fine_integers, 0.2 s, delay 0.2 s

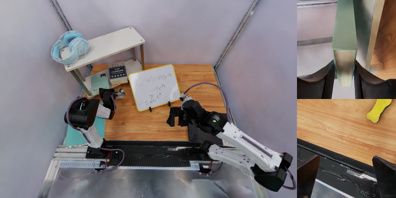R 156 -129 176, 49 41 -77, 24 -91 -33, 90. L 402 366 110, 90 39 -21, -20 -7 -98, 24. Camera -113 11 861, 51 2 -86, 2 -100 -1
15626,-12947,17599,-26228,-1917,-7745,9040,40228,36641,10985,-15509,10273,-8156,2436

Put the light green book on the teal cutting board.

15639,-12939,17616,-26221,-1921,-7755,9040,40367,36816,12044,-15310,10242,-8301,0
